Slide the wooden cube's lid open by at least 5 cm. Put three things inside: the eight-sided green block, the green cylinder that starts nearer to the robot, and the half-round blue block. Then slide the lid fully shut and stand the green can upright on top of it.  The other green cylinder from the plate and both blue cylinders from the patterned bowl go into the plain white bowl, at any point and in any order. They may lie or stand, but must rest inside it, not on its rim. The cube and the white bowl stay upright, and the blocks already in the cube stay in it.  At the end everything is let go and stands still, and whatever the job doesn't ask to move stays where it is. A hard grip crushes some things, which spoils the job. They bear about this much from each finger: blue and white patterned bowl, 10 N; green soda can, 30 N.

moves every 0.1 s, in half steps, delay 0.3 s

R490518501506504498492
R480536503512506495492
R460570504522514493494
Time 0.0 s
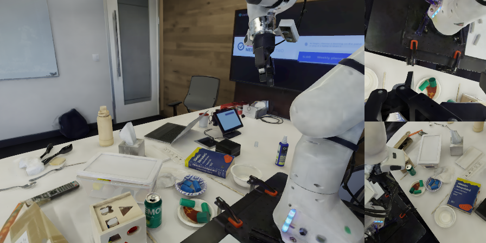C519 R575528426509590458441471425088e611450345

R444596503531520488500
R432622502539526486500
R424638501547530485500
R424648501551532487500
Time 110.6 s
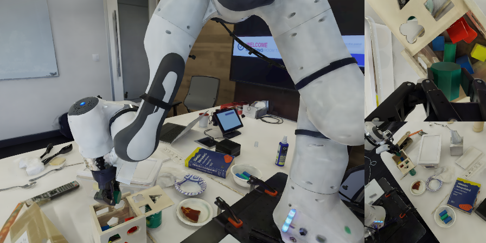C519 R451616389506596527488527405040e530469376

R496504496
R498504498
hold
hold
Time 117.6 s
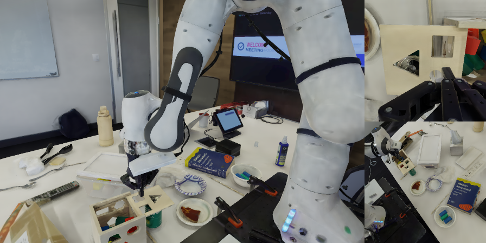C519 R471618397500600502417501444000e540463384

R494504502
R494502502
R496500502
hold
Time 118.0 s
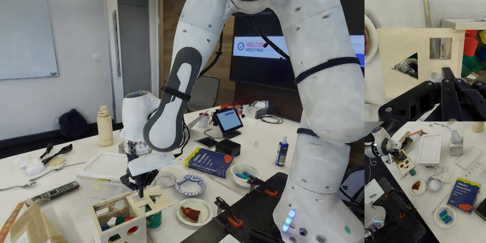C519 R471619396500600500416500446000e540463385

hold
hold
hold
hold
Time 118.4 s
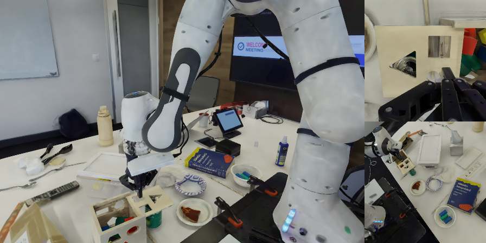C519 R470619396500600500417500445000e539464385

R500512502
R496526502
R496536502
R494540504
R494536506
R492530506
R492524506
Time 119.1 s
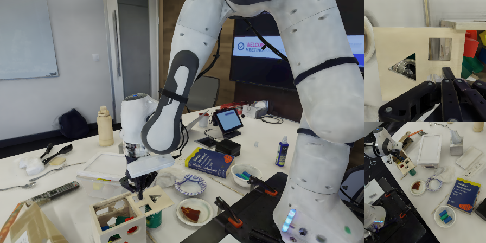C519 R470622396501600499417500445000e538465386

R492518504
R492514504504498504500
R492514504504498504500
R496510504506498504500
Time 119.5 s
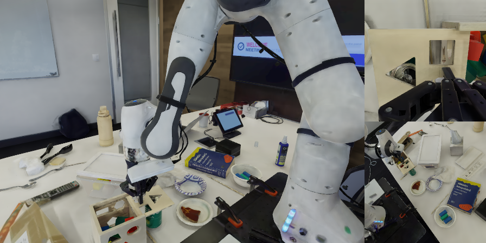C519 R470626396502600498416500445000e535468387

R500508504506498504500
R500506504506498502500
R502506504
R502506504
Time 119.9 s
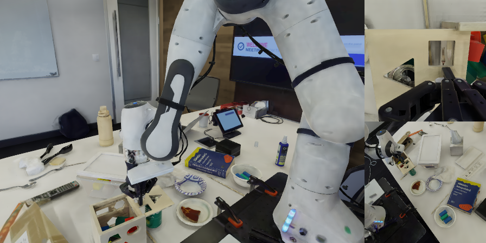C519 R470627396501600498416500445000e535469388

R502506504
R502506504
R502506504
R502506504
R502506504
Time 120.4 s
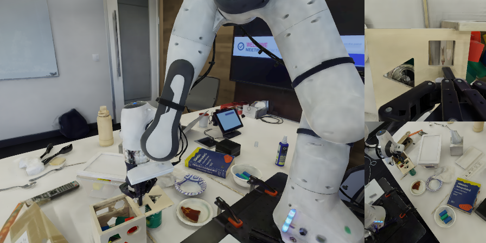C519 R470627396501600498417500445000e534469387

R502506504
R504506504
R500510502
R496514500
R492516496
R490520495
R479520487
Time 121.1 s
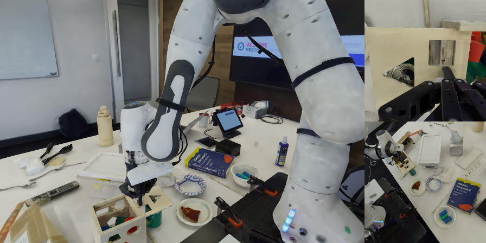C519 R470627396501600499417500444000e534469387

R471520482
R465520478
R462520476
R462520476
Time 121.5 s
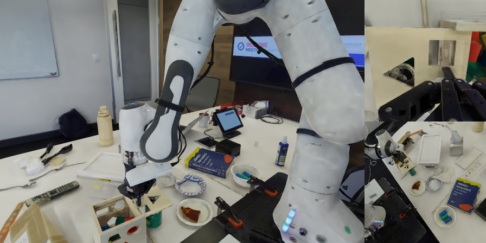C519 R468627395501600499417500444000e533469386

R462520476
R462520476
R462520476
R461520476
